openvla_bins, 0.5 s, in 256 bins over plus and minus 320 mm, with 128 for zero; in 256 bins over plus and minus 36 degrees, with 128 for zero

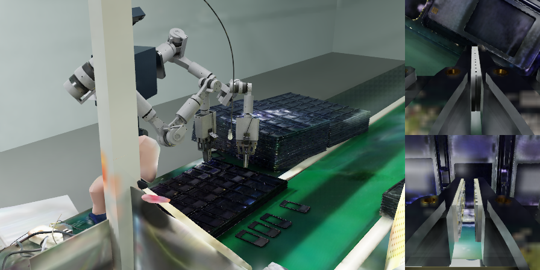R 20 98 1974, 5 95 31, -64 27 -72, 8. L 186 124 1983, -4 100 3, -99 -5 15, 0. Camera 849, 0 -94 -34

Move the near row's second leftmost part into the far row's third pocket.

127 138 132 129 126 126 31 128 128 128 128 128 128 0
